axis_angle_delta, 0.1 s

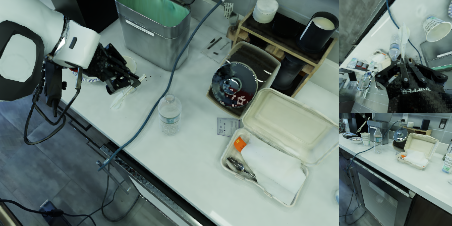R 590 -63 246, 46 -36 -81, 58 82 -3, 9. Camera 390 -359 752, 34 31 -89, 66 -75 -1

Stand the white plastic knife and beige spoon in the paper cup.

position: 1.3 3.4 0.7; rotation: -0.26 -0.95 -0.18 5.4; gripper: 0.1
